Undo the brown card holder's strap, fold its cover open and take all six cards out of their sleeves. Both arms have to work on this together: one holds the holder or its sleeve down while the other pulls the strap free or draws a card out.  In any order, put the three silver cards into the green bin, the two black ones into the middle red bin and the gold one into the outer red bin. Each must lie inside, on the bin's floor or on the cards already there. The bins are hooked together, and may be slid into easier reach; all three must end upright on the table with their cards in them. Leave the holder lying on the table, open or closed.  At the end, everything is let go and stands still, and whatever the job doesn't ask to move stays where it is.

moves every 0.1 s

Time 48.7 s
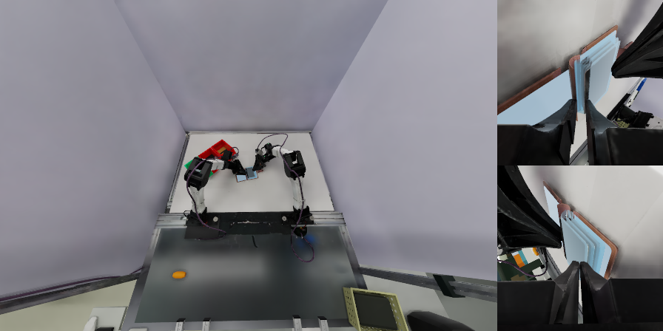C560 R509736379419555480553584512000 L497738372576564513562423515012

R501506497 L501491500
R501506498 L503492501
R501506498 L503492502
R501505499 L501493502
R501505499 L499494502
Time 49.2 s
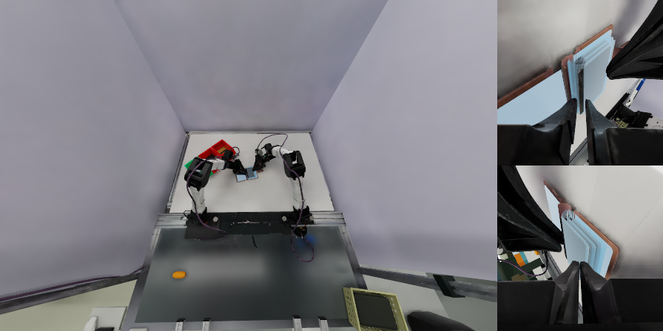C560 R509736378419554480553584512000 L499737372576564513562423515012

R502505499 L498495501
R502505499 L497495501
R502505499 L497495501
R502504499 L498495501
R502504499 L498495501
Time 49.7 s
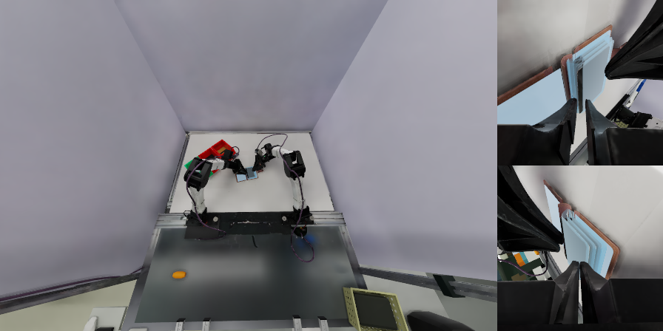C560 R509736378419554480553584512000 L498737372575564514563424515012

R502504500 L499497501
R502504500
R502504499
R502504500
R502504499 L500504500499500501500
R502504499 L501507500
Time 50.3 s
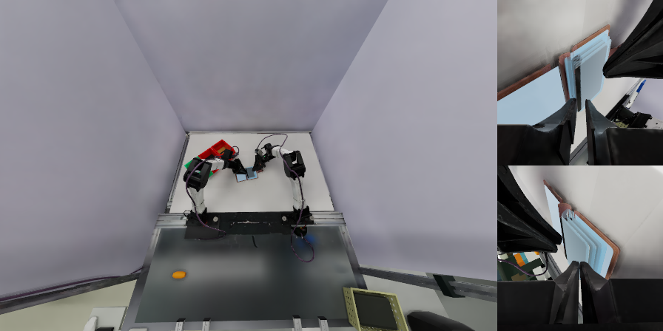C560 R509736378419554480553584512000 L498736372575565514563424515012

R502504500 L502509500498500501500
R502504499 L502508501
R502504500 L502508500
R502504500 L501509499
R502504500 L501510498
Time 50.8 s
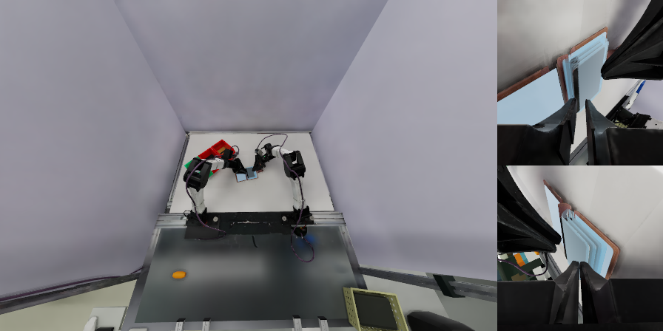C560 R509736378419554480553584512000 L498736373575565515563424515012

R502504500 L501510498
R502504499 L501510498
R502504499 L501510498
R502504500 L500508498
R502504499 L500504499
R502504499
